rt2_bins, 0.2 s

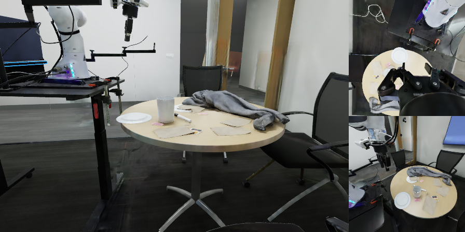R 322 -67 400, -19 -3 -98, -32 95 4, 71. Camera 618 -1175 332, -4 95 -29, 100 4 0

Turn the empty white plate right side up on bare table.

0 133 123 113 130 125 137 65
